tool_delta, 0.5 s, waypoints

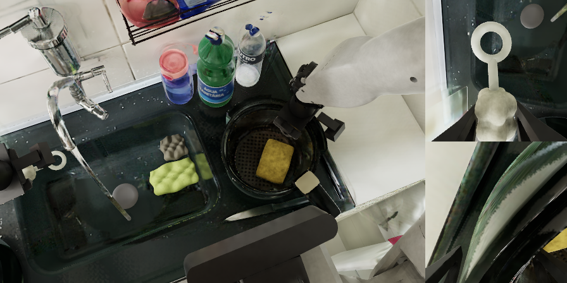R 201 945 374, 0 100 -1, -64 -1 -77, 75. L -388 819 207, 4 96 26, 42 22 -88, 39. Camera 1125, 0 95 32, 100 0 0

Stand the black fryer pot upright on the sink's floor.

R500500500500500500457 L500500500500500500490
